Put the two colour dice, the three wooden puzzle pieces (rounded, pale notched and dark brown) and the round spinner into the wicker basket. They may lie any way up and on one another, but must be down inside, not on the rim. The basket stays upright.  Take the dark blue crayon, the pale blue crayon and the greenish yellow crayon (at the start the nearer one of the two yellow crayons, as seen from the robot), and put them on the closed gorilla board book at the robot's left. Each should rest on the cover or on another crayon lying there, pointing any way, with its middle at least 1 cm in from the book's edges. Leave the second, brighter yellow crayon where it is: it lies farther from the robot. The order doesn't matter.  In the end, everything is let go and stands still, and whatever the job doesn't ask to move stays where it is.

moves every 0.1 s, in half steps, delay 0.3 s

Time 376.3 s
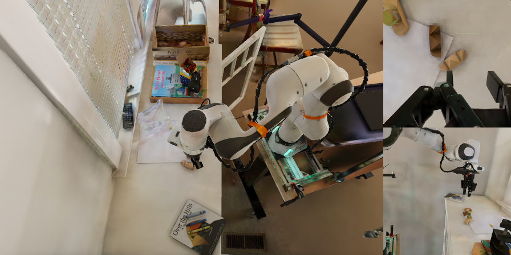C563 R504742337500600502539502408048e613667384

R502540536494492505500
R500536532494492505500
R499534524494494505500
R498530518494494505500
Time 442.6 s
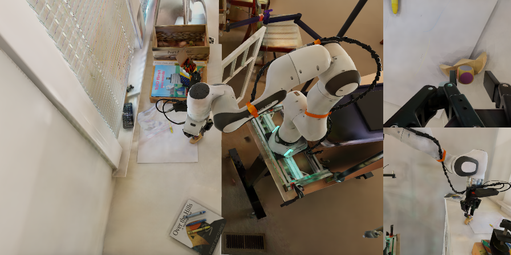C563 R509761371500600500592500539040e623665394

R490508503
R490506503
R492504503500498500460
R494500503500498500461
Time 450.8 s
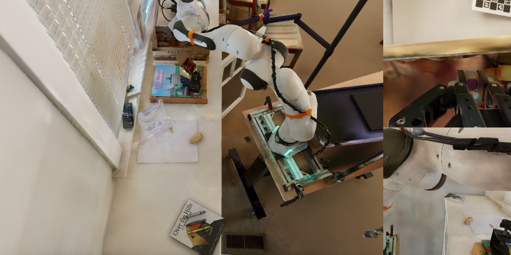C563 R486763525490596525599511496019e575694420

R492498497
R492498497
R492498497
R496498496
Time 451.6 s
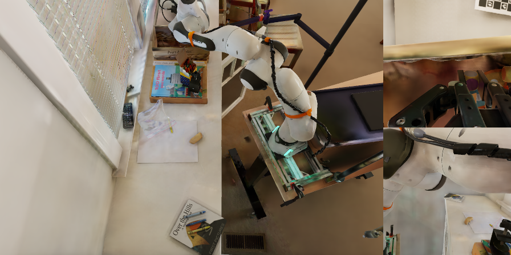C563 R485764525489596525599513496020e574694420

R504494496
R504496496
R502496498
hold
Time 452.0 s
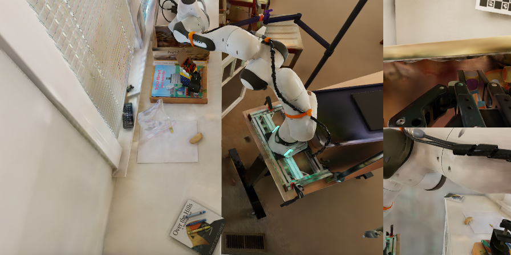C563 R485764525488596525599513496020e575694420

hold
hold
hold
hold
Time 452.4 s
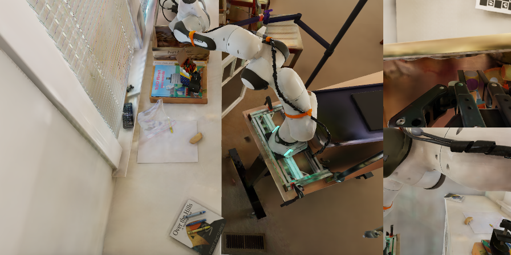C563 R485763524487596524599514496020e575693419

hold
R500502500500500498514
R500502500500500498512
R500500500500500498512
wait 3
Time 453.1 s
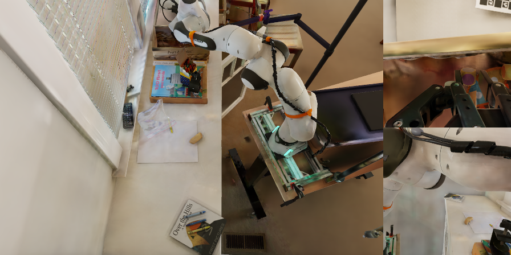C563 R485764524487596524599514496027e575693419

hold
hold
hold
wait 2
R504472498
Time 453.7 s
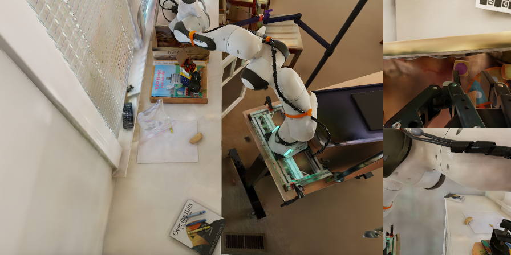C563 R486764524488596524599514496032e575693419

R507448491
R521414471
R535390452
R552378428
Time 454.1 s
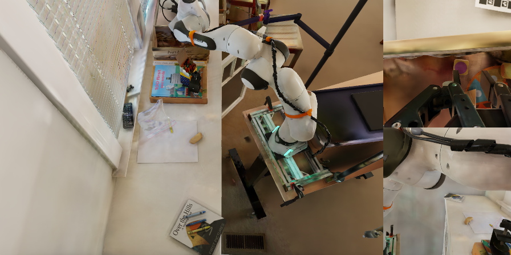C563 R486762524488596524599513497032e576692419

R564378406
R572400393496506502500
R576424389494508503500
R576452389490510503500
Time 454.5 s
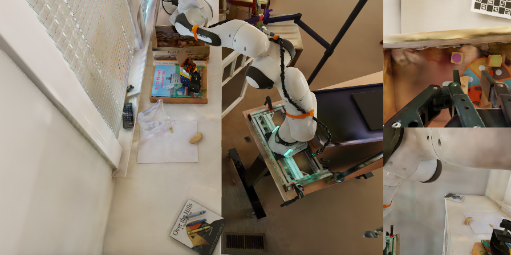C563 R488750521489596526599512498032e579688417

R572470393490512503500
R571484395488512503500
R569492396488514503500
R566498392489514505500
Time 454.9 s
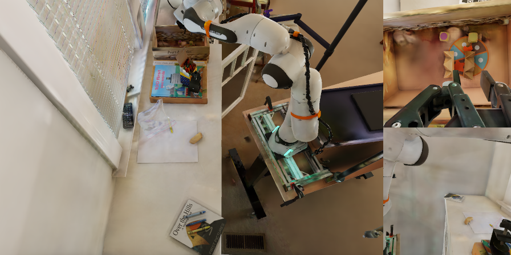C563 R497731508489596526599512496032e593676409

R566502390489514505500
R564508386489516505500
R563512384489516505500
R559518383489516505500
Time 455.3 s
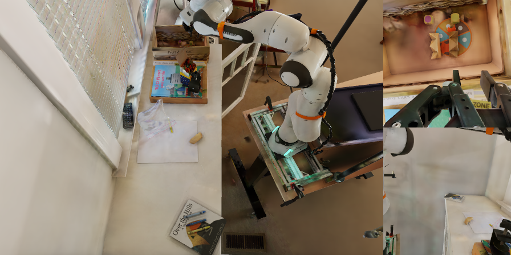C563 R505727496491597525599512489032e606670405

R559522383489516505500
R557524383489516505506
R555526383489516505506
R553528385489516505505
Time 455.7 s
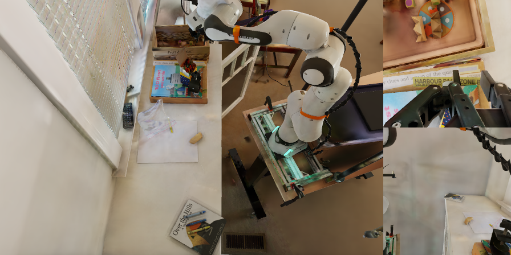C563 R513725483492597522597512480032e620666404

R552528386489518505500
R550528386488518503500
R546528386490518503500
R544528386490518503500
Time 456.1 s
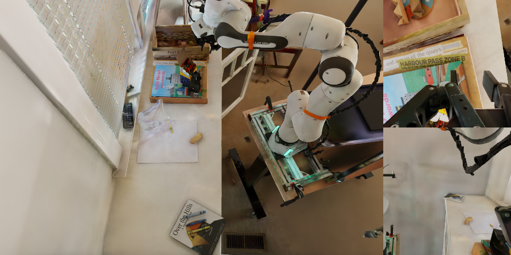C563 R519725471493598519595512473038e631665403

R538528387490520503500
R536528389490520503500
R530528390490520501500
R524528389490520501500
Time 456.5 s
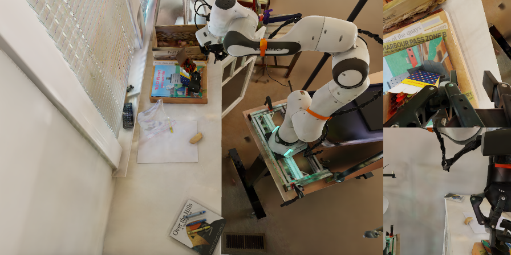C563 R525726454494599515592511462038e642666402

R514530388490520501506
R503532383488520501506
R495536384486520502505
R489538385486520502500
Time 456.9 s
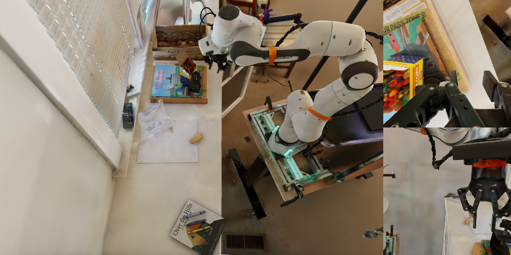C563 R528727440495599514588511453039e647667401

R485538385486520500500
R479540388486520500500
R474542390488520499500
R470544393488520499500
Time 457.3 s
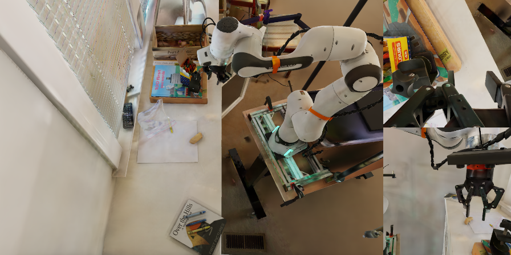C563 R527729427496599512584510446044e648667399

R466546393488520499500
R460546396488520499500
R456546396488518499500
R452544399490518501500
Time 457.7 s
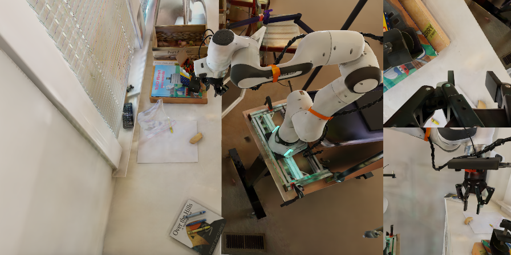C563 R524732411498600508578507438044e646666398

R450544399490518501505
R450544399490518501505
R451548401490516501505
R453550405490514501500
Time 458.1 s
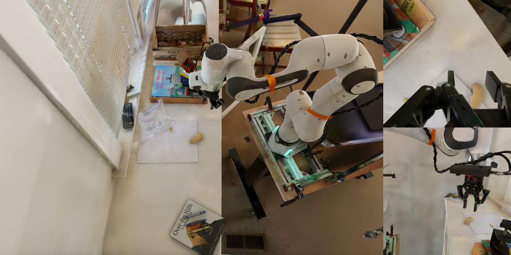C563 R520737397500600505573504431045e641666396

R462540428492512501500
R467542437492510501500
R470540445492510501500
R472540447492510501500
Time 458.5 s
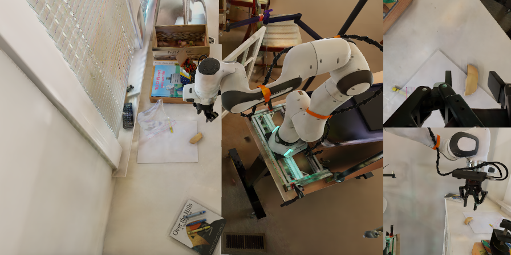C563 R515742385500600503569502427050e635665394

R474536451494508501500
R479536458494506501500
R482534466494506503500
R484534470494506503500
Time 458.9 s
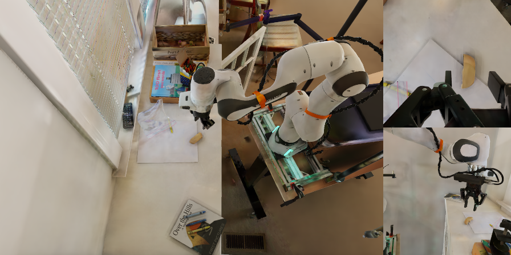C563 R512746379501600502566501425050e630665393

R487532473494506503500
R491534473494504503500
R493534473494504503500
R495534474494504503500
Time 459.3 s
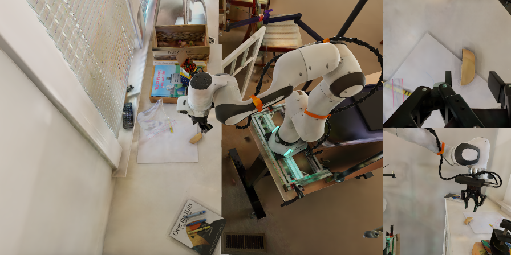C563 R510749376501600502566501425050e627665392

R497530476494504503500
R498526478494504503500
R500522480494504503500
R500520482494504503500
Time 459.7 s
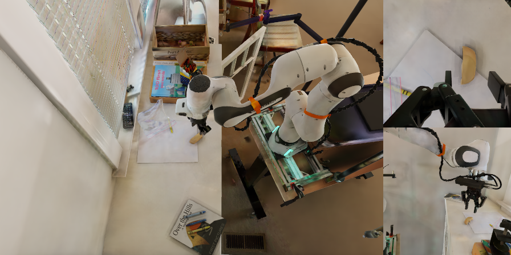C563 R509751375501600502566501425050e626665392

R500520482494504503500
R500520482494504503500
R502518486494504501500
R503512492
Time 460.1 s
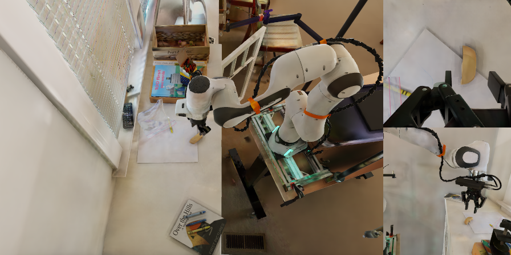C563 R508752375501600502566501424050e626665392

R502506498
hold
hold
hold
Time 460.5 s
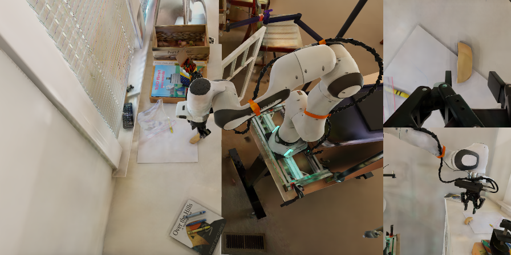C563 R509754372500600500564500423050e626665392

hold
hold
R500520500500496500490
R500540500500494500490
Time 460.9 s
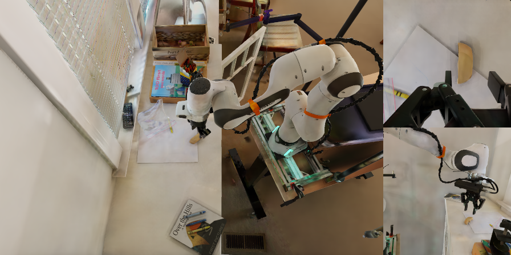C563 R509754372500600499564499423050e626665392

R500550500502492500493
R500554500502492500500
R500548502502492500500
R498540504502492500500
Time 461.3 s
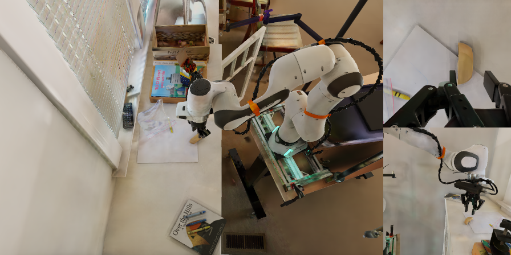C563 R509755372500600499564499423040e625665392

R499532506500494500500
R499526506500494500500
R499518506
R498518504
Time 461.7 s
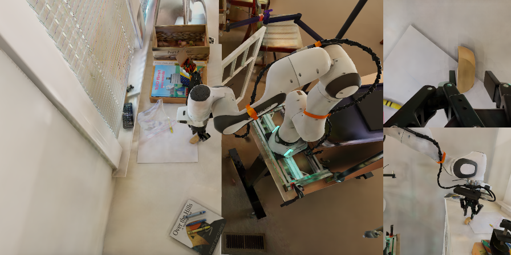C563 R509763372500600499565499424041e624665392

R498518502
R498522502
R498518502
R498514502
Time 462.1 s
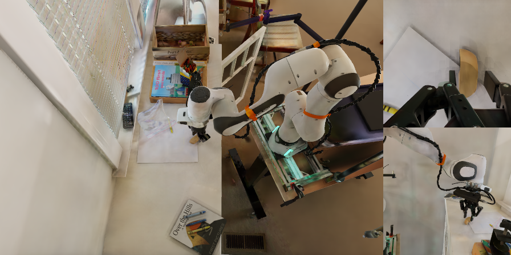C563 R509766372500600499565499424041e623665392

R498508502
R498504502
hold
R500502502500498500460
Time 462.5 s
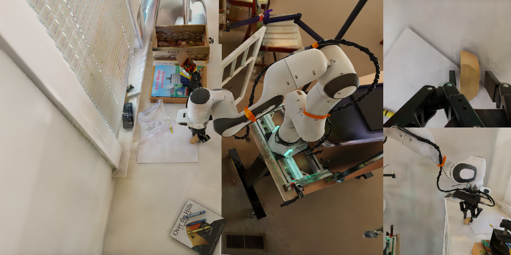C563 R509768372500600499565499424041e622665391

R500502502500498500460
R500500502500500500463
R500500500500500500473
R500500500500500500477
